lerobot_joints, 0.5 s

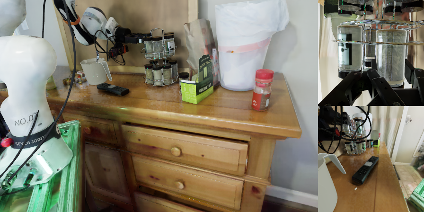R joints 68 25 -5 -107 -69 86 134, 471 363 209, 71 -67 -20, 68 73 -2, 44. Camera 222 -590 354, 24 86 -45, 94 -32 -10
{"j1.pos": 67.8, "j2.pos": 25.4, "j3.pos": -5.1, "j4.pos": -106.9, "j5.pos": -69.0, "j6.pos": 86.5, "j7.pos": 133.6, "grip.pos": 50}

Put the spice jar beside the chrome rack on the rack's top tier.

{"j1.pos": 67.8, "j2.pos": 26.1, "j3.pos": -5.1, "j4.pos": -106.8, "j5.pos": -68.9, "j6.pos": 86.5, "j7.pos": 133.9, "grip.pos": 4}
